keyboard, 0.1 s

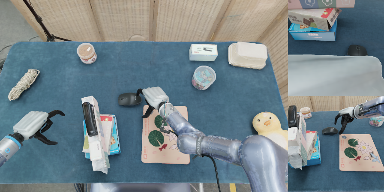R -15 763 248, -75 63 -19, -24 2 97, 90, tips -33 73 135, -42 147 146, -43 71 94, -50 77 71, -59 81 52. L -338 721 140, 55 83 -7, 9 2 100, 99, tips -12 67 141, -5 153 151, 13 75 101, 26 80 83, 41 83 71. Camera 836, 0 93 36, 100 1 0

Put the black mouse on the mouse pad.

R> d2 r1 w3 x2 L> d1 f1 z5
